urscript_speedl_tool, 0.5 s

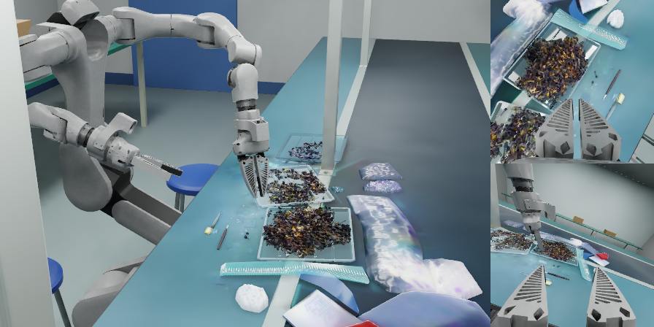R -191 617 1513, 91 34 -22, -11 -31 -94, 119. L 37 719 1624, 13 94 -31, -92 0 -39, 15. Camera 805, 0 36 93, 100 0 0

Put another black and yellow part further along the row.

speedl(in_tool([0.000, 0.000, 0.000, 0.00, 0.00, 0.00]), a=5) # right
rq_move(2) # right
speedl(in_tool([-0.188, -0.178, -0.061, -0.07, -0.10, 0.23]), a=5) # left
rq_move(220) # left
